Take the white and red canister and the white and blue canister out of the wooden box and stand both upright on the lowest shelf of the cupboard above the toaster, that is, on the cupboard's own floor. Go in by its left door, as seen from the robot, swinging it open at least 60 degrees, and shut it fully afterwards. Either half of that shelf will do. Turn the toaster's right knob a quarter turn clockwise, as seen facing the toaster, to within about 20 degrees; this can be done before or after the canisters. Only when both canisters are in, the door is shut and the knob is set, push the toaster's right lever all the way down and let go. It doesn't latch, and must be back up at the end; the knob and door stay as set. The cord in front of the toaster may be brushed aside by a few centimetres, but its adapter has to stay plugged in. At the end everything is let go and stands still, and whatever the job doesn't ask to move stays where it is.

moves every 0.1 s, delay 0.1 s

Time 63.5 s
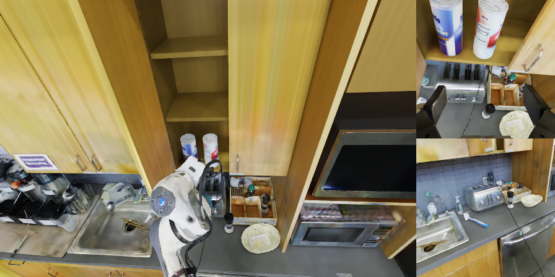C537 R479649393517556581598483491086e510667241

R492502487498496495500
R492502488499496495500
R492502491499497496500
R493503493499497496500
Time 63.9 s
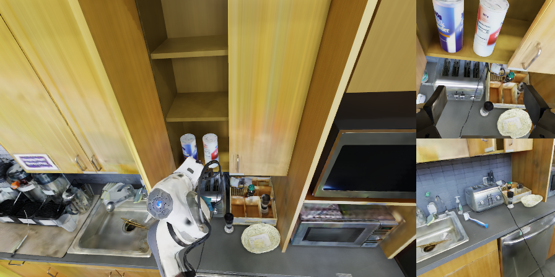C537 R478649390517556581598481492086e510667240

R494504495499497497500
R495504496499497497500
R495504497499497497500
R495504497499497497500
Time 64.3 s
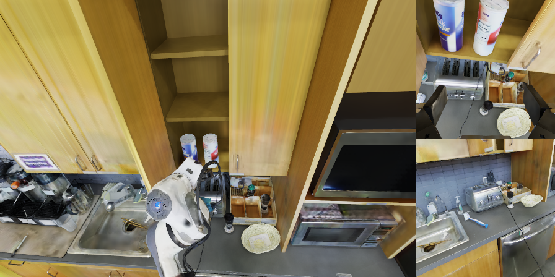C537 R478649390517556581598481492086e510667239

R495504497500497498500
R497504497
R499502498
hold
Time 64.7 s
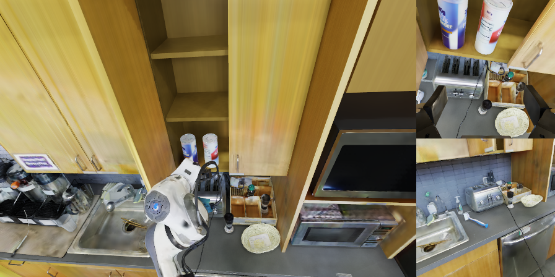C537 R477650389517556581597478494086e510667239

hold
R499499502
R499500502
R499500502
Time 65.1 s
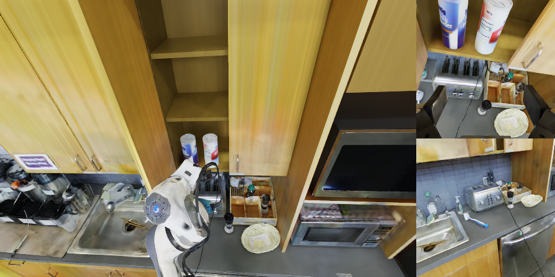C537 R477650388517556581597478495086e511667238

hold
hold
hold
hold
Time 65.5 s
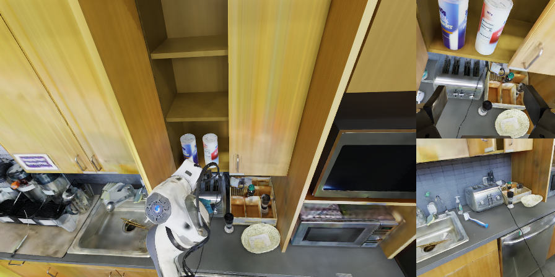C537 R477650389516556581598479495086e510667238

hold
hold
hold
R494498488499501497463
R487497476499501494463
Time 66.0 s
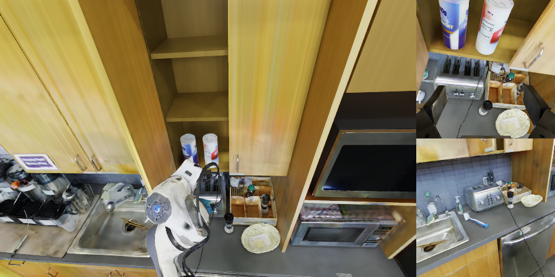C537 R477650389516556581598479495084e510668237

R482496463498501491467
R481494454498502489477
R484492451498503488486
R493493463499504490500
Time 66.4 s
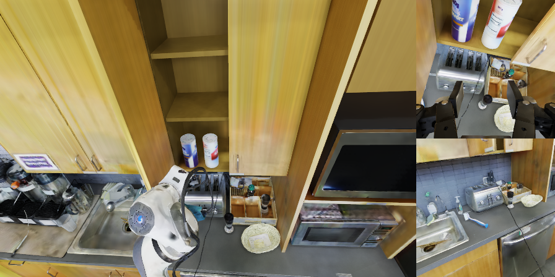C537 R469649379518557580596473498051e509668234

R493494466500504489500
R491494468500504488500
R486494465500504487500
R489494472501504489500
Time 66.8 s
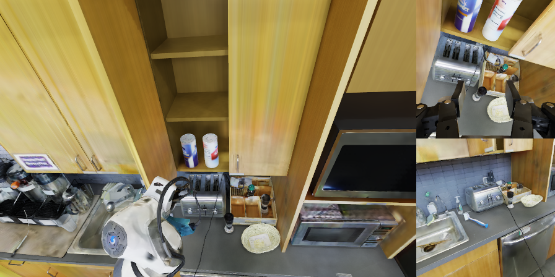C537 R463649368523556579593464498049e509669230

R485492474502504488500
R482491476503504486500
R475491475504504484500
R481491482504504488500
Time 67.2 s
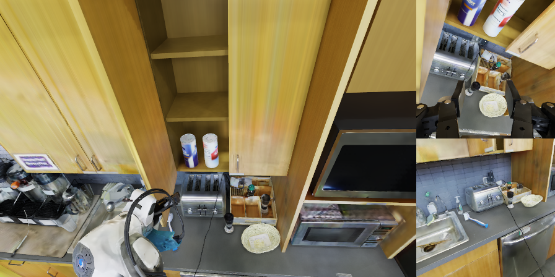C537 R456649359530553580588452498049e507670227

R477491487505504487500
R474491492505504485500
R470491494506504485500
R463493497506503483500
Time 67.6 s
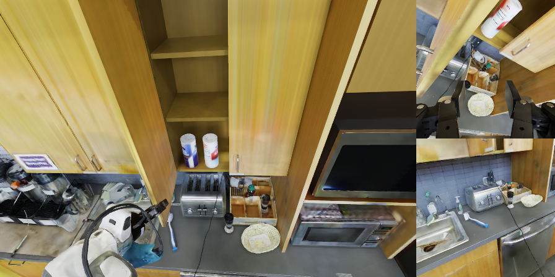C537 R447650353538545581579439497049e503670227

R460492500507503483500
R465491502507503485500
R463491506507504485500
R461491509507504485500
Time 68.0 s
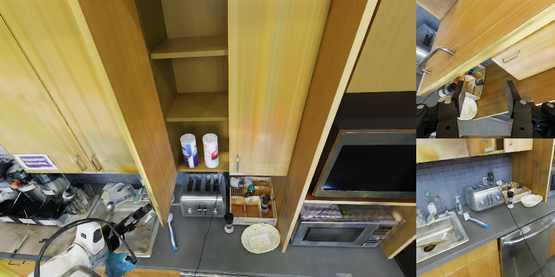C537 R434652351545533583565425494049e497670232

R464490510506504487500
R469490523505503490500
R475489536504503493500
R480489546504503495500
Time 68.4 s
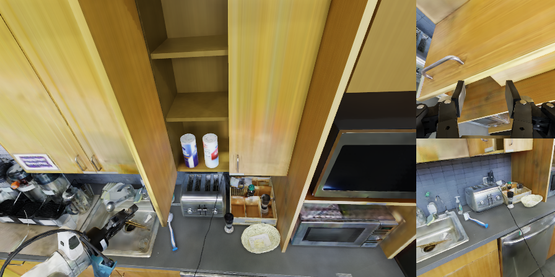C537 R423652352553519583549414489049e491669244

R488492554
R496496560500501503500
R502497560499500505500
R502495541499500504500
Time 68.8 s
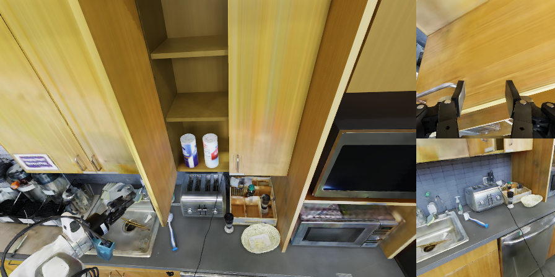C537 R420651367555514582544411486049e489669264

R514492526501500503500
R525490515502500502500
R537488511503500501500
R549486502505502499500
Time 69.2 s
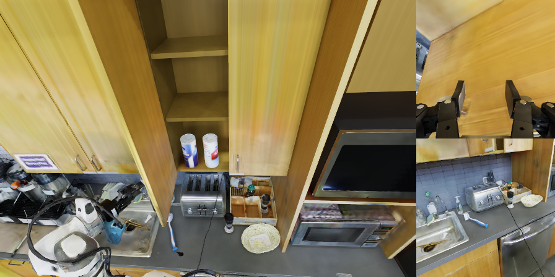C537 R424654378553520583547412491049e490670268

R556484493507503497500
R560484486508504497500
R552485483508505497500
R556485487507506497500
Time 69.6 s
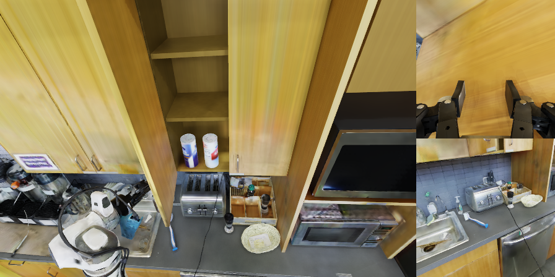C537 R434653381551520584547412492049e491668252

R555488492506504498500
R556491497504502499500
R545492496504502499500
R546492499504502499500
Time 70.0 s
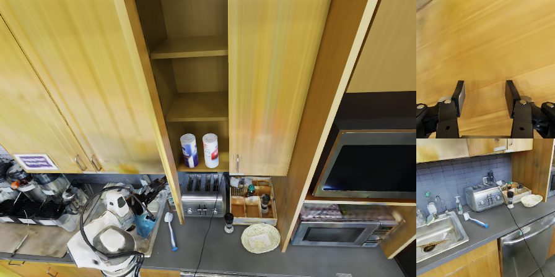C537 R448652382554516583545412488049e491669241

R545493502503501499500
R547494506
R539494503
R539494507
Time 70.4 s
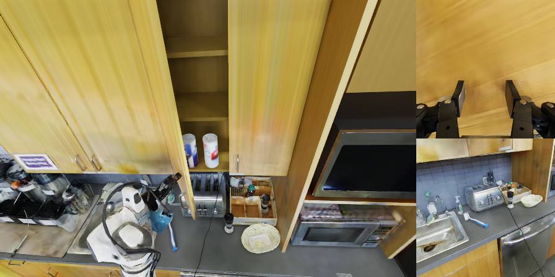C537 R460651385555515582544411487049e493669236

R539495510502501500500
R540495515
R533495512
R534494517503500498500
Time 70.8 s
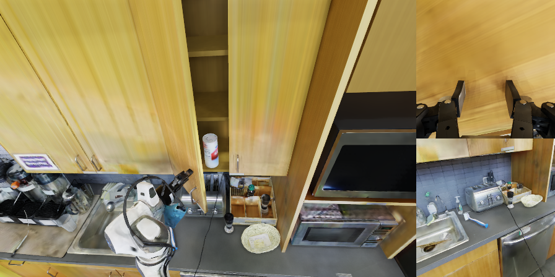C537 R471651389555515582544411487049e494669236

R534493522504500497500
R535492528504500497500
R529493524503500498500
R527493530503500498500
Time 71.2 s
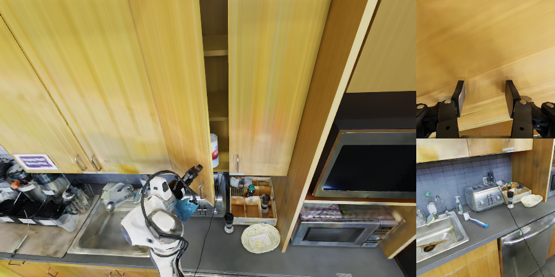C537 R480652395556514582543411486049e495669237

R526492535503500498500
R526491541504499498500
R520490536504499499500
R520490540504500499500
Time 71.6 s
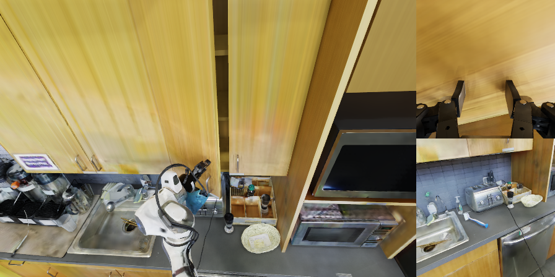C537 R488652403556513582541410486049e496668242

R518490544504500499500
R518489549504499499500
R513489543504499500500
R511489543504499500500
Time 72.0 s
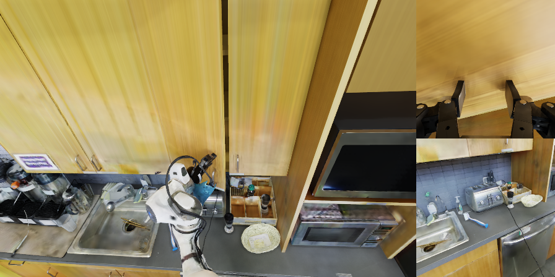C537 R495652412557512581539409486049e498667250

R507489540505499500500
R505489537505499500500
R503490534505499500500
R502490530505499500500
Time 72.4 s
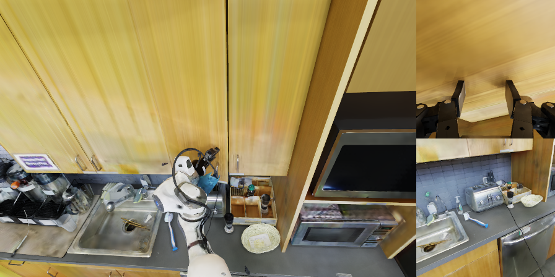C537 R498652421557512581539409486049e500667259

R501490526505500500500
R500490522505500500500
R499490520504500501500
R498490518504500501500
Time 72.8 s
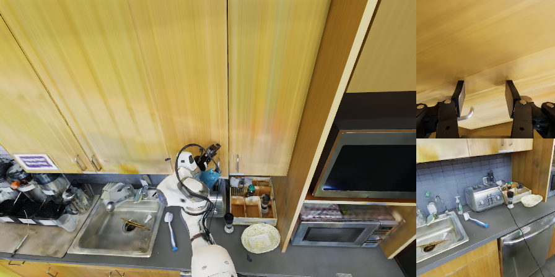C537 R499652427557512582539409486049e502667264

R497491517504500500500
R497491516504500500500
R497492514504501500500
R497492511504501500500
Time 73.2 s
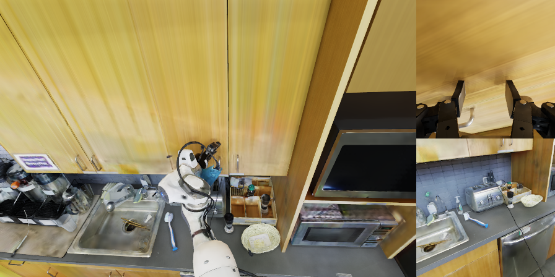C537 R499652430556512582540409486049e502668267

R497492508504501499500
R497492506503501499500
R497492505503501499500
R497492505503501500500
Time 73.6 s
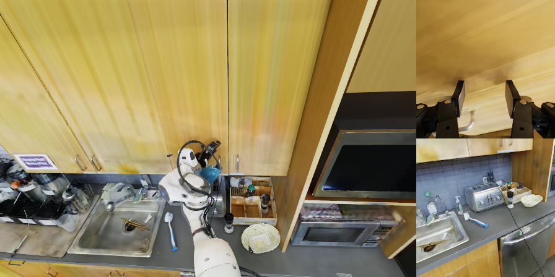C537 R499652431556511582539409486049e503668269

R498494505503501500500
R498497504
R498498504
R499498505
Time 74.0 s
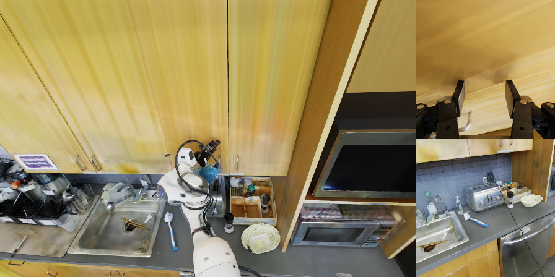C537 R499650431557510582539409484049e503668269

R499499505
R499499505
R499499505
R499499505
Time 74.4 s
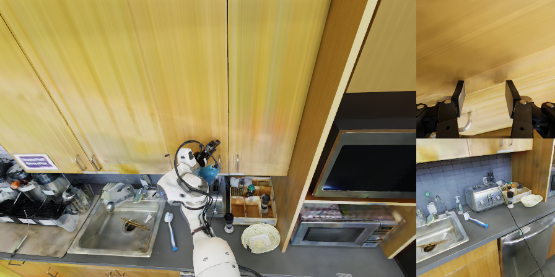C537 R499650431557509581539409483049e502668269

R489505495501498499500
R480511486500496497500
R474522478499495496500
R472531469498494494500
R475535462498494493500
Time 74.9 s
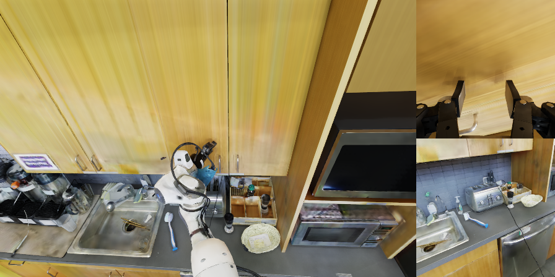C537 R493653431555509583538409485049e502668268

R484529463499496494500
R490533464499497494500
R494539466498496494500
R495546468498496494500
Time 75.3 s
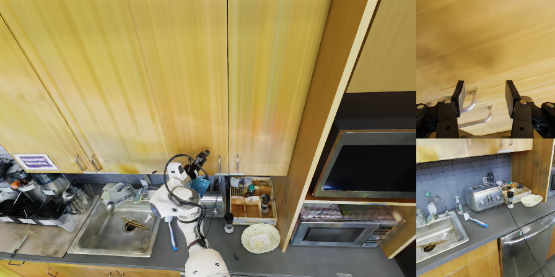C537 R486661425551507586533406488049e500667261

R498540472498497495500
R503542475498497495500
R506544478497496495500
R508549479497496495500
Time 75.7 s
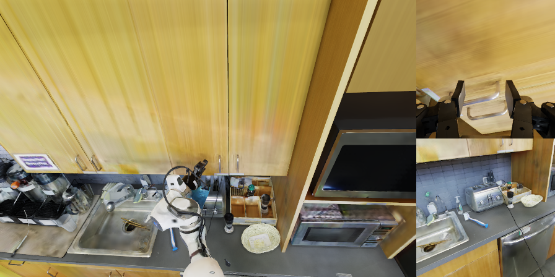C537 R484673421548507588528404492049e499667256

R510541481497497496500
R511542482497497496500
R511543482497497496500
R512548483497496496500
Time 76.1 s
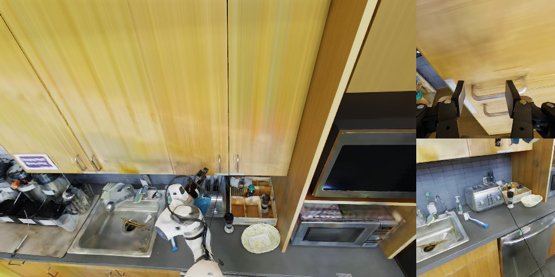C537 R484685420545507589524403496049e499667255

R512541483498497497500
R513542483497497497500
R513543484497497497500
R513547484497496496500
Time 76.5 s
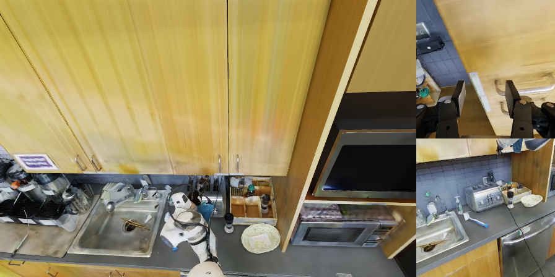C537 R484697419542507590520402499049e499667255

R513541485497497497500
R513543486497497497500
R512546487496497497500
R512551488496496497500
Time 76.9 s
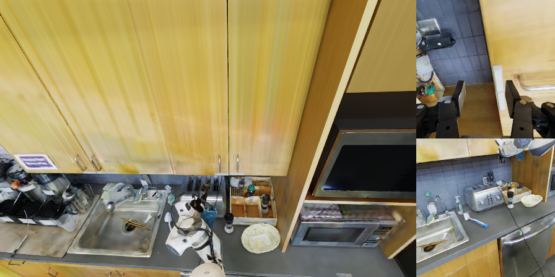C537 R486709417539507592516401501049e499667255

R512544490496497498500
R512546490496498497500
R512546490496498497500
R513551490496497496500
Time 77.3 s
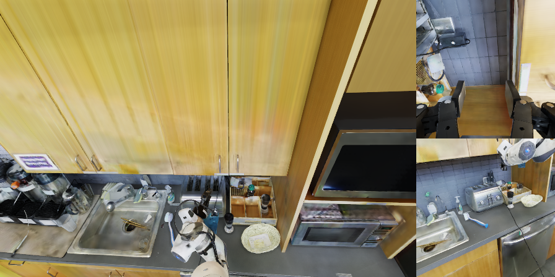C537 R486721417535509593512401505049e500667258

R513543490497498497500
R513544490497498497500
R514545490498499496500
R514550489497498496500
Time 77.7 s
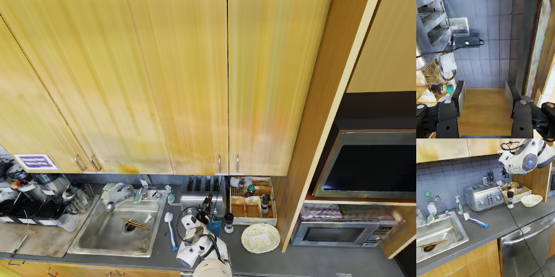C537 R487733416532510594507401508049e501667262

R513543489497499497500
R512545489497498497500
R512545490498498496500
R512550490498498495500
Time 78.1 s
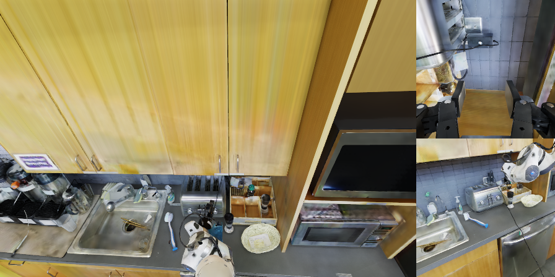C537 R488746416529511595503401510049e502668268

R512542490498499497500
R511544490497499497500
R510545491497498497500
R511548491497498496500
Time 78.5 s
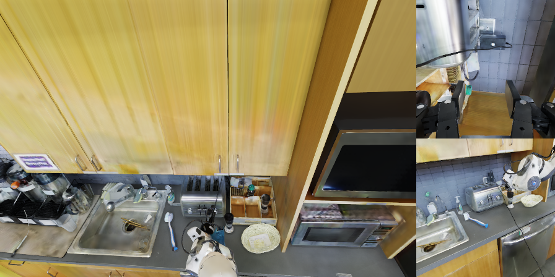C537 R489758416527511596499401512049e504669275

R512553492497498496500
R513555493497498497500
R513553494497498497500
R512553495498498497500
